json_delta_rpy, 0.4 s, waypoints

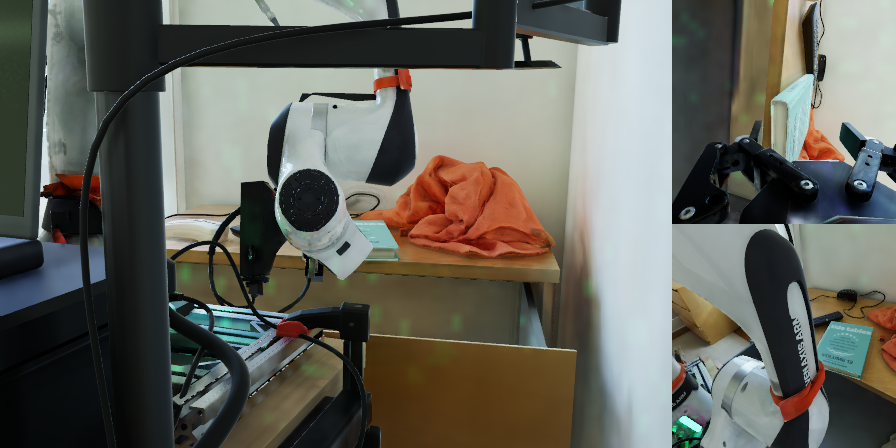R 354 -128 46, 88 34 -34, 32 13 94, 82. Camera -666 -543 280, 92 34 -19, 35 -94 1

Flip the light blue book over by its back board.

{"arm": {"position": {"x": 40.8, "y": 16.0, "z": -36.0}, "rotation": {"roll": 0.3, "pitch": 0.2, "yaw": 1.3}, "grip": 0.75}}
